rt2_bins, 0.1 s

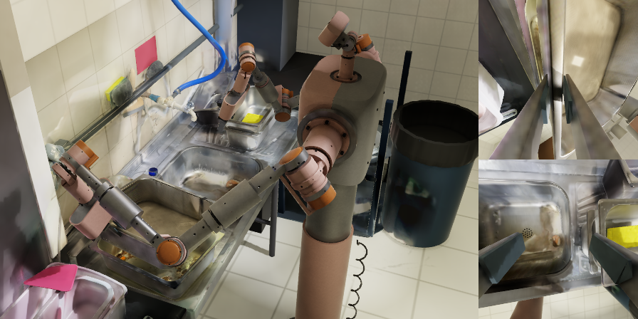R 459 -180 194, 36 -15 -92, -8 -99 13, 78. L 494 509 209, -18 -39 -90, -18 -89 42, 13. Camera -251 1455 1240, 31 -77 -56, -93 -37 0

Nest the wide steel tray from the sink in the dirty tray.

0 128 128 128 128 128 128 1 128 128 124 128 128 128 255
